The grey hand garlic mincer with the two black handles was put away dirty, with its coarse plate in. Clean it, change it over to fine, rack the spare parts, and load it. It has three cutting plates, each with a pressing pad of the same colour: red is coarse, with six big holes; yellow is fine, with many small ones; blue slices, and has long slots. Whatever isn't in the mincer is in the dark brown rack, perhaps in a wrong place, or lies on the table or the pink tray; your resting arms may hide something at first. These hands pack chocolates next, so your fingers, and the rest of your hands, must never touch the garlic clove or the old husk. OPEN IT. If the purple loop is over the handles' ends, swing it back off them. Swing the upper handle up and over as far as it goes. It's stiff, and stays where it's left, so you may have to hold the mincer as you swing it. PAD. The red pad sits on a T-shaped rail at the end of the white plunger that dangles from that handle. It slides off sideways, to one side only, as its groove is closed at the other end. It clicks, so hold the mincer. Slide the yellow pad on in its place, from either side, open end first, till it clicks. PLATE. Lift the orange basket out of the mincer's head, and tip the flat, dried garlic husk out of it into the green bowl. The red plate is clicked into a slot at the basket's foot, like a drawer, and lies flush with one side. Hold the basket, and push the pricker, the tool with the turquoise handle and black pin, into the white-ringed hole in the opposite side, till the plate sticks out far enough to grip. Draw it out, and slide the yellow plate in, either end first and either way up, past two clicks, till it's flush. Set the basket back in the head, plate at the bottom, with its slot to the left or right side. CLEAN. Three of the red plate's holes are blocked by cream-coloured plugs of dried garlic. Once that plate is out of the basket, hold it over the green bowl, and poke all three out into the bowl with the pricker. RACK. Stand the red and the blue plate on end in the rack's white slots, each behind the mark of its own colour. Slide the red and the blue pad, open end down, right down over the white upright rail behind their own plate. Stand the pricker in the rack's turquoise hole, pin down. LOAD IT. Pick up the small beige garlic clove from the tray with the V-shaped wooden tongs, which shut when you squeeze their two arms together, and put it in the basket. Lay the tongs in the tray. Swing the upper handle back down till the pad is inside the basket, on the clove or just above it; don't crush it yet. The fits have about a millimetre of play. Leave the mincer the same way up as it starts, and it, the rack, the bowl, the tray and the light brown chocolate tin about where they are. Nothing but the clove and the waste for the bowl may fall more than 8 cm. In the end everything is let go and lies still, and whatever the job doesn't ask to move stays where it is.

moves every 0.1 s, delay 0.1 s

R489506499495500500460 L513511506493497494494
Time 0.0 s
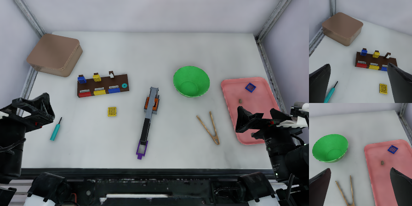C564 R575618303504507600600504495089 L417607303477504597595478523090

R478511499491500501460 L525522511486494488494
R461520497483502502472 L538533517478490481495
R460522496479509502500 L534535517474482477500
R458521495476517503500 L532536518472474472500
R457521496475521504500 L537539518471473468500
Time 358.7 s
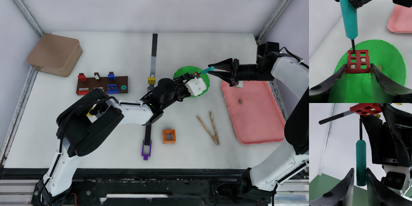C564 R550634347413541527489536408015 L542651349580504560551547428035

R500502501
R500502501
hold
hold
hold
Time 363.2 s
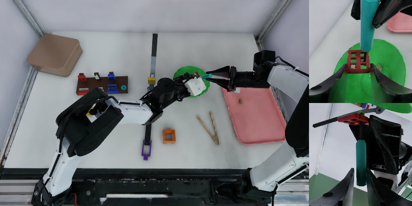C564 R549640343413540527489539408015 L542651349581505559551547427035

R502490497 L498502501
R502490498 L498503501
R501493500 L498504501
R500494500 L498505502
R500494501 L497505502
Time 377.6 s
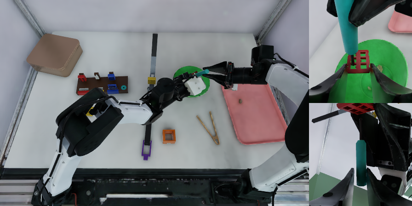C564 R544635344412540527488537408015 L541651350580504560552547428035

R500502500
hold
L500502500
L500503500
L500503500
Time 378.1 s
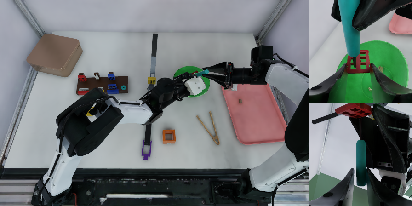C564 R544636344412540527488536408015 L541650350580503560552547429035

R503490496 L500503500
R505480492 L500503500
R508470489 L491494501
R509459488 L482485502
R506459491504499499490 L476475502
R503466492505499499490 L473458503
R500477494503499500490 L472448505
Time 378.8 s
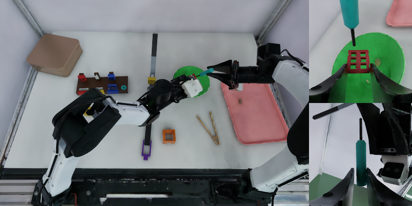C564 R547630342413541526488534407015 L538652348580506559550546427035

R500484495 L472452503501499499490
R500484497 L472463502497498502490
R500484498504500500490 L472472501493497504490
R501484499504500500490 L470475501489495506490
R501486499504500500490 L467475501486493507490
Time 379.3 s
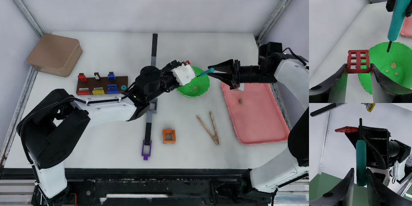C564 R547628340413541526489534407015 L528632350578504562554546429035

R501491500 L461471502482491508490
L456465503478488508490
L451459505476485508490
R499502500 L446457505474483509490
R500502501 L440466502471482510490
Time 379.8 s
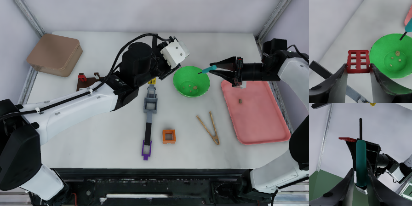C564 R547625340413540527489537408015 L516619351572519566556539427035

R500502501 L435478499468481511490
R500502501 L432494496466479512490
R500502501 L431503492465479512490
R500502501 L446510490471483510490
R500502501 L462517490477487508490
